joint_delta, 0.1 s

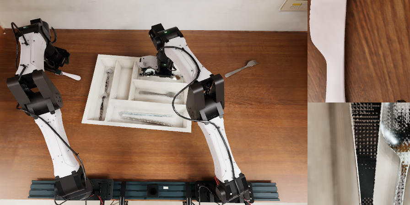R joints 25 150 142 -78 -2 -63, 468 -28 48, 3 5 -100, 100 -5 3, 8. L joints 18 150 141 -75 1 -54, 497 416 43, 8 1 -100, 95 -30 7, 57. Camera 15 2 801, 39 1 -92, 1 -100 0

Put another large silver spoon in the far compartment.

R498500482519512509492 L500504474512488501501
